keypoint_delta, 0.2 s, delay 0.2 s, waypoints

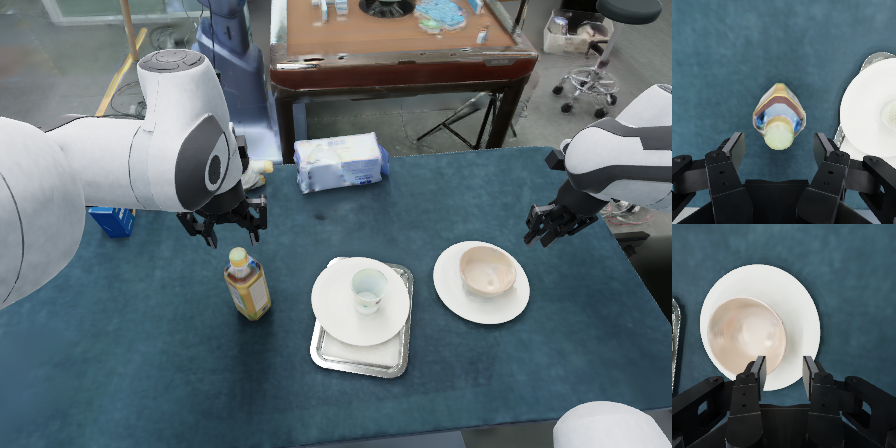R 398 656 479, -23 97 -3, 97 23 11, 32. L -178 566 415, 0 100 1, 99 0 11, 58. Camera 813, 0 79 62, 100 1 0

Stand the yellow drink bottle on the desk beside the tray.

R500500500503501501494499499 L500468499496500498504500500
